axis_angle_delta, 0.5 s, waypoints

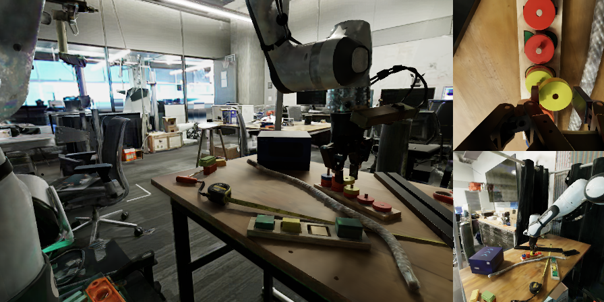R 651 -63 66, 11 -4 -99, -92 37 -11, 36. Camera 62 -300 259, 63 75 -21, 76 -65 -2

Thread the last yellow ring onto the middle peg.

position: 1.0 -0.3 -0.5; rotation: 0.80 0.14 0.58 1.3; gripper: 0.0
